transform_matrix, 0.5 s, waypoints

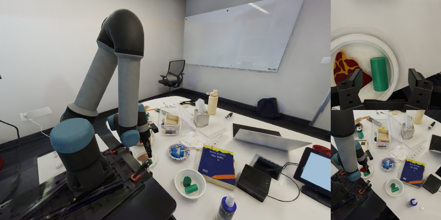R 300 11 94, 0 -22 -98, -40 -90 20, 59. Camera -24 -466 663, 63 63 -45, 70 -71 -2
matrix: 0.918 -0.396 -0.001 0.300 -0.386 -0.896 -0.221 0.011 0.086 0.204 -0.975 0.094; gripper: 0.059

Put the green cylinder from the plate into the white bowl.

matrix: 0.920 -0.392 0.003 0.305 -0.381 -0.897 -0.225 0.010 0.091 0.206 -0.974 0.031; gripper: 0.034
